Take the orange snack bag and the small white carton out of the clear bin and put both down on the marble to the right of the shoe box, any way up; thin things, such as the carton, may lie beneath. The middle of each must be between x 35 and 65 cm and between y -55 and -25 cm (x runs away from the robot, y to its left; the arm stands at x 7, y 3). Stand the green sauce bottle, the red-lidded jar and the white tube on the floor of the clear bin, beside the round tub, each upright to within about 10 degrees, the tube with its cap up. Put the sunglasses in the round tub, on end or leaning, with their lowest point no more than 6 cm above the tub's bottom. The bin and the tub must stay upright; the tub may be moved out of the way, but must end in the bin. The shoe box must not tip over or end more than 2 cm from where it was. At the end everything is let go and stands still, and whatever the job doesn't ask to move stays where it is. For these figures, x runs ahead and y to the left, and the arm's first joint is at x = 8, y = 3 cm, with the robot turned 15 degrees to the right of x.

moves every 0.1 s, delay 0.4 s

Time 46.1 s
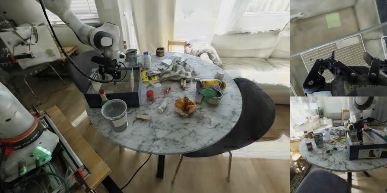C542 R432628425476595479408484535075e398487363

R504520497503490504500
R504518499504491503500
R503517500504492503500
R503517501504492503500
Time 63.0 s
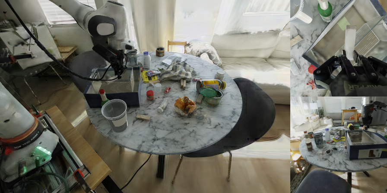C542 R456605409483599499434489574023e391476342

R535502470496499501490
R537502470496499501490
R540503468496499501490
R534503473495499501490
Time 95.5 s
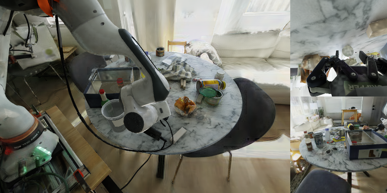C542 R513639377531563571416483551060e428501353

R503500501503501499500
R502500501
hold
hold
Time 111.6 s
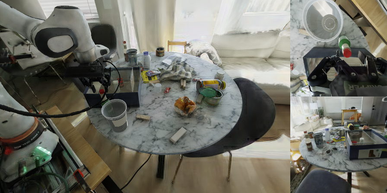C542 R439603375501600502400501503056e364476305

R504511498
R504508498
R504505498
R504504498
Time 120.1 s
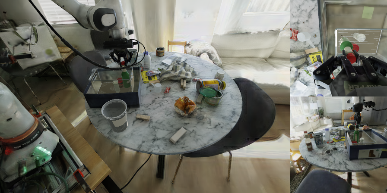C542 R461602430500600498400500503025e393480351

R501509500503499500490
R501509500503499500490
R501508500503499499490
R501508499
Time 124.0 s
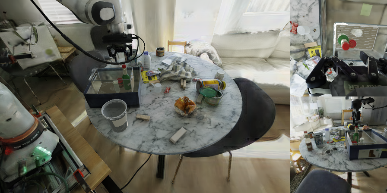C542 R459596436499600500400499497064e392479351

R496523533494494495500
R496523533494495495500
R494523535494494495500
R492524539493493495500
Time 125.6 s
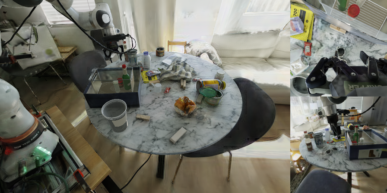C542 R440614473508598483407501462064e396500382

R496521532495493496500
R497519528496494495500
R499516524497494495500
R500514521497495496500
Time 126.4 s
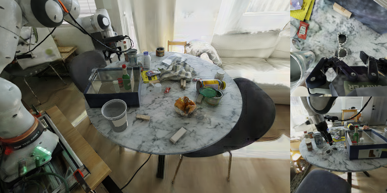C542 R434623488511596476413498451064e395518395

R499512514498496495500
R500510512498497495500
R501509509499498495500
R502508507499498496500
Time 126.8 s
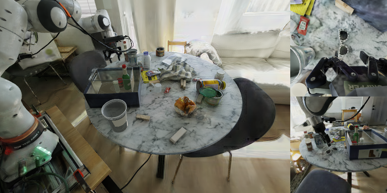C542 R433624491512596475414497449064e395524398

R503507505499498496500
R503506504499499496500
R503506504500499496500
R501506504500499496500
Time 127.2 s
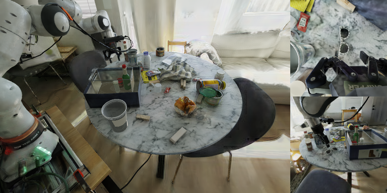C542 R432625493512596474415497448064e394527399

R500504503500500497500
R500502503
R501501502
R502499500
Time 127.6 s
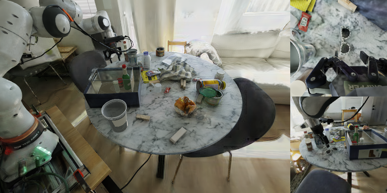C542 R433626494514595474416498447064e394529400

R502499500
hold
hold
hold
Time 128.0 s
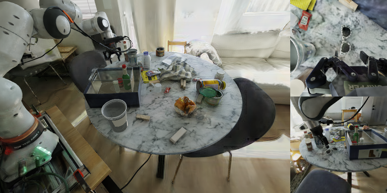C542 R432627495516595474416499446064e393530400

hold
R500513499
R500523498
R501531497
R501529497
R501525496
R501520497
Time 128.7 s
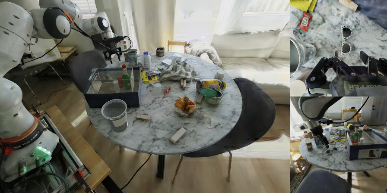C542 R433628495516595474415500447064e393531401

R501516497
R501514497
R501513497
R501512497
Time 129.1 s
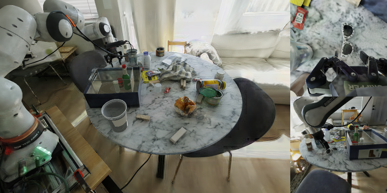C542 R433636494516595473415500447064e394534402

R501512497
R501512497
R501510498
R501507498
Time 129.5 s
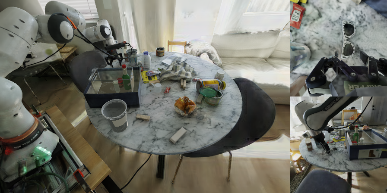C542 R433640494516595473415500447064e394536402

R501505498
R501503498
R501502499
R501502498
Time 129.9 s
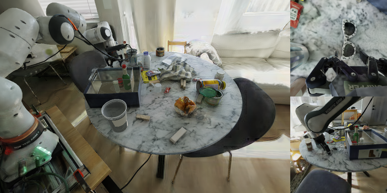C542 R433642494516595473415500447064e394537402

R501502498
R501502498
R501501498
hold
hold
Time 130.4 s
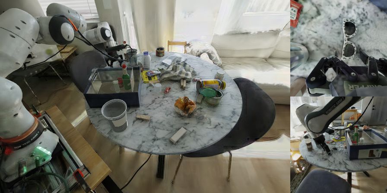C542 R433643494516595474415500447064e394537402

R498498499
R498498500
R498498500
R498498499500500500460
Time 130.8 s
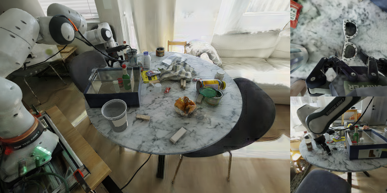C542 R434644493516595474415500447064e394537402

R499498499500500500460
R499498499500500500460
R500498499500500500460
R500500499500500500460
R500501499500500500460
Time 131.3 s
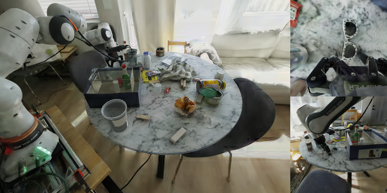C542 R434644493516595474415500447057e394537402

R500501500500500500460
R500500500500500500460
hold
hold
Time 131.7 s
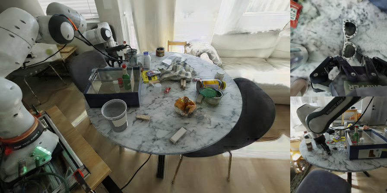C542 R434643493516595474415500447043e394536402

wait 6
R501486500
R502472499
R509452493502501500490
R516438485503502501490
R524431474504502502490
R530431467506502502490
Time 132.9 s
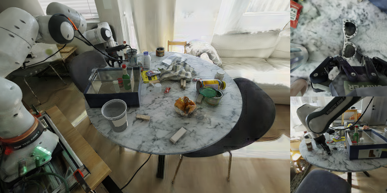C542 R434642494517595474415500447043e395535401

R531434463507502503490
R529437461508501503490
R529443458509502504490
R529448456510502504490
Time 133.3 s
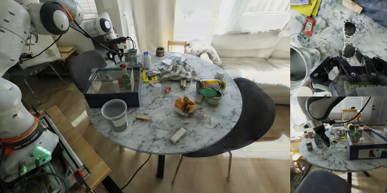C542 R440625492517596478414504449043e396523397

R527462456511502505490
R525474457511502505490
R523483459511502504490
R514490470508501504490
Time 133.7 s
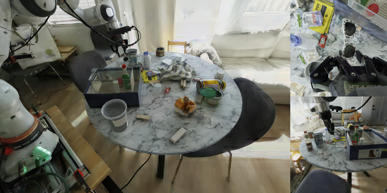C542 R452606482517598486412508453043e399506385

R514492471509501504490
R515491471510501504490
R520490467512501504490
R518491472509501503490
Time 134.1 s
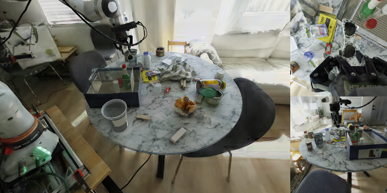C542 R462597470514599495410511458043e400494373

R518489469510501503490
R517488468511502503490
R518488465512502503490
R515489471510501502490
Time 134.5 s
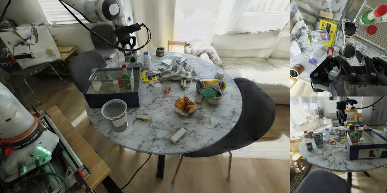C542 R468596461512599503409512461043e400488365

R514488468510502502490
R513487467512502503490
R514486462513502503490
R513487469511501502490
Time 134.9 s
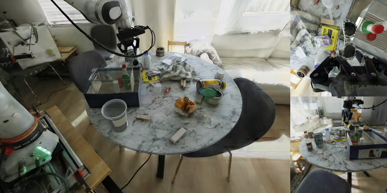C542 R473594451510599512407513465043e399484357

R512485467511502502490
R509485466512502502490
R509484462513502502490
R509485470510501501490
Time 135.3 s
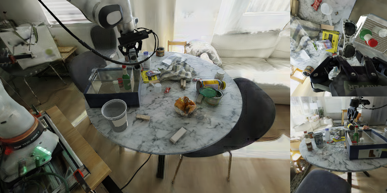C542 R477592440507597521406514470043e396480350

R507484468511502501490
R505483467512502502490
R504483462514502502490
R505484469511501501490
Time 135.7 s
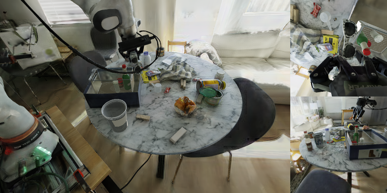C542 R479590429505595530404513475043e393477343

R502483468511501502490
R498481468512501503490
R495480464513501504490
R497480472512501503490
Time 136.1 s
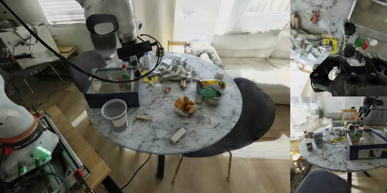C542 R479589417504592538403513480043e388475337

R495479471512500502490
R492478471513500502490
R490478466514501503490
R493479474512500502490
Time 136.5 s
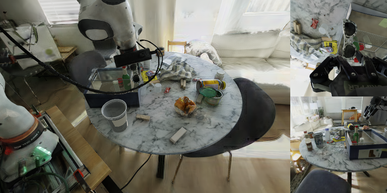C542 R479587405503589546402511484043e384474331

R492477473513500502490
R490476472513500502490
R488476468514501502490
R492477475513501501490
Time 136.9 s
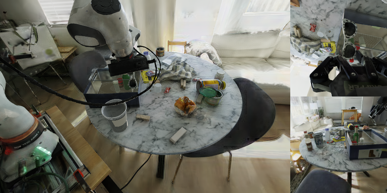C542 R475586394501585552401509488043e378473324

R490476474513501501490
R488476473514500501490
R486476467514501501490
R492477474512500500490
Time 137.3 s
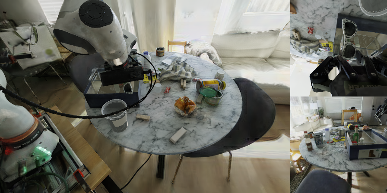C542 R471584384499581559401505491043e372473318

R491478473511500500490
R491480475510500499490
R491482474510500499490
R493483475509500499490
